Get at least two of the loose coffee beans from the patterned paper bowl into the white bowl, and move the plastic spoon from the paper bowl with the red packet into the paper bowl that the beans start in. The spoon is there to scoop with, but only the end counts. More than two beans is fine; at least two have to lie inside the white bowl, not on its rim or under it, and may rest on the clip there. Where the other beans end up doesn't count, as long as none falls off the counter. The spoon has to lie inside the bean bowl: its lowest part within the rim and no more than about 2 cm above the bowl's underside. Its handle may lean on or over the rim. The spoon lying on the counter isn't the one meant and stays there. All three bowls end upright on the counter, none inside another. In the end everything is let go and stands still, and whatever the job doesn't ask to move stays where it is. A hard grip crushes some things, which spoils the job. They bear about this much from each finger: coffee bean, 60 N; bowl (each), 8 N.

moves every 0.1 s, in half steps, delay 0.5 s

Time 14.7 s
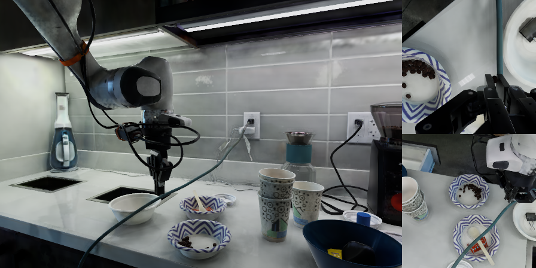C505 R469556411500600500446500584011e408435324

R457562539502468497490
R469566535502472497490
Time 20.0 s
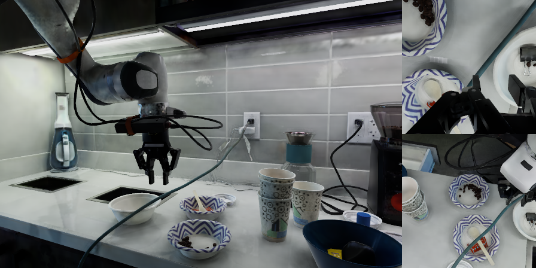C505 R470551415504600500403504526041e408435325

R590546545499462509500
R587556552499462509500
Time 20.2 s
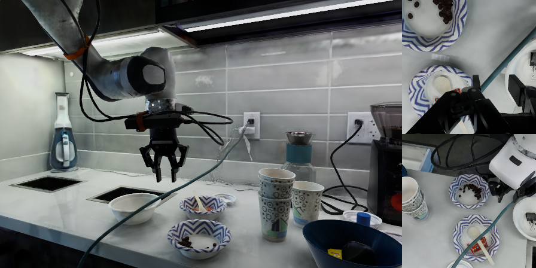C505 R475549414504600500402504519041e409435325

R567548547500470507500
R564554549499472506500
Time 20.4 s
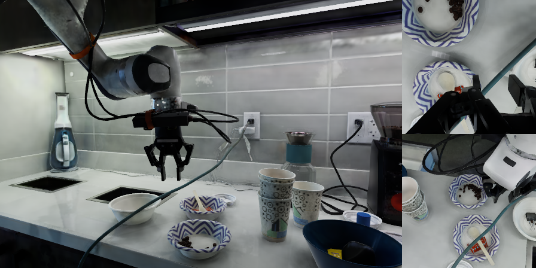C505 R480548414504600500401504511041e411436326

R563560554499468506500
R567566559498466503500
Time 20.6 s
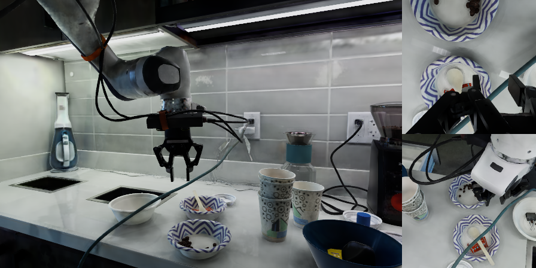C505 R486549415503600500400503502041e415438328

R555556548498472503500
R534548555498480503500
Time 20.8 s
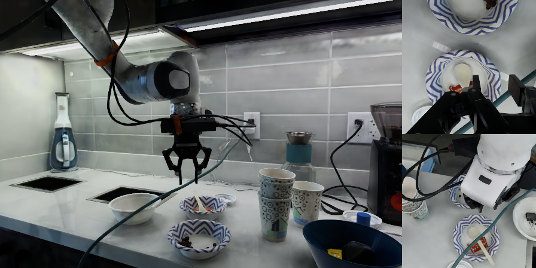C505 R491552417502600501400502494041e419440331

R517536560500484504500
R503526563500486504500
